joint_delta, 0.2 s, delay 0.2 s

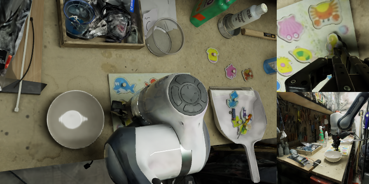R joints -24 8 11 -137 -21 145 18, 484 -137 37, -3 -17 -98, 25 95 -18, 11. Camera 444 203 715, 13 -48 -87, -6 -88 48

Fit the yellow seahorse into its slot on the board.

R500508500509502498494489
